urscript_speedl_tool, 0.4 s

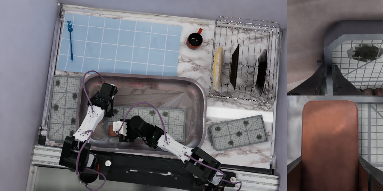R -111 1454 30, -84 55 1, 3 2 100, 52. L -182 1477 117, 1 100 8, 100 0 -5, 7. Camera 1505, 0 99 14, 100 0 0

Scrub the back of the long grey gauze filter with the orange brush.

speedl(in_tool([-0.074, -0.008, -0.095, 0.02, 0.00, 0.00]), a=5) # right
rq_move(223) # right
speedl(in_tool([0.000, 0.000, 0.000, 0.00, 0.00, 0.00]), a=5) # left
rq_move(255) # left
